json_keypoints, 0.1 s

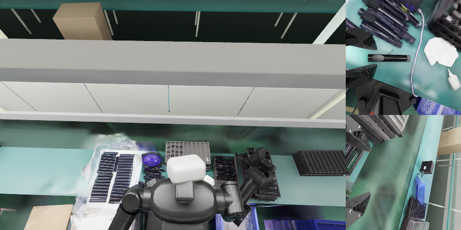R 374 -439 240, 74 33 -59, 41 -91 1, 92. L 111 201 50, 16 -33 -93, -91 -42 0, 33. Camera -89 41 1417, 54 2 -84, 3 -100 0
{"right": {"points": [285.7, -478.6, 311.1, 350.8, -388.1, 239.5, 397.3, -490.4, 240.8]}, "left": {"points": [92.0, 241.2, 162.0, 87.0, 190.0, 50.4, 135.2, 212.5, 50.5]}}

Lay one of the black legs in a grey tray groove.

{"left": {"points": [90.1, 238.3, 160.9, 84.8, 186.6, 49.6, 132.6, 208.9, 49.4]}}
